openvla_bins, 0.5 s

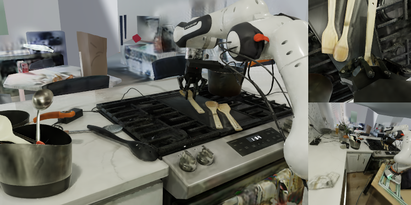R 163 -25 1280, -9 97 24, -98 -4 -22, 30. Camera 459, 0 -95 -32

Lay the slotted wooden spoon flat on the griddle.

128 145 134 128 128 129 13
